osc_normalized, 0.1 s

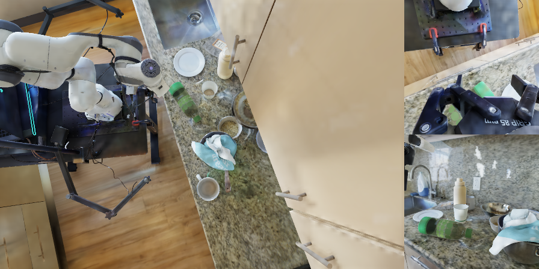R 292 1 216, -19 20 -96, 17 97 17, 90. Camera 505 -485 1372, 1 18 -98, 99 -12 -1

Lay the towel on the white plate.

[0.102, -0.119, 0.007, -0.015, 0.012, -0.071, -1.00]
